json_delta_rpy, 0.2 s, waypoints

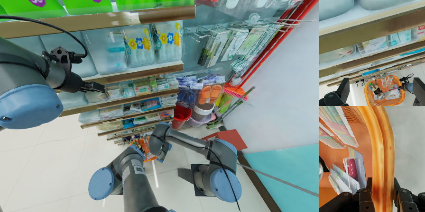R 305 54 224, -2 10 -99, 23 -97 -10, 29. L 369 332 1276, 48 0 -88, -3 -100 -2, 88. Camera 67 11 1597, 56 2 -83, 1 -100 -1

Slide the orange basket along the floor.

{"right": {"position": {"x": 0.1, "y": 8.9, "z": -0.8}, "rotation": {"roll": -0.1, "pitch": 0.1, "yaw": -0.1}, "grip": 0.00}}
